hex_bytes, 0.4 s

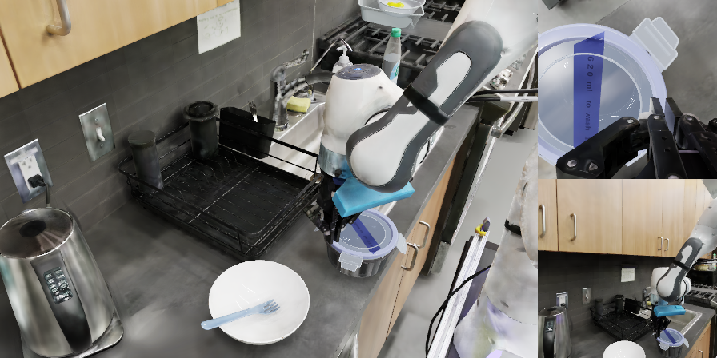R 125 634 658, -2 100 -1, -91 -3 -41, 10. Camera 726, 0 60 80, 100 0 0

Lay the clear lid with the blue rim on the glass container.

8027FD8008108157F3BA6
